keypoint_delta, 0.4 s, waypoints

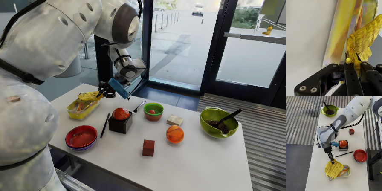R -254 510 850, -76 65 -5, -64 -76 -4, 9. Camera 599, 2 50 86, 100 -3 0

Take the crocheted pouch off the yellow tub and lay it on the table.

R400323511568543503570569503
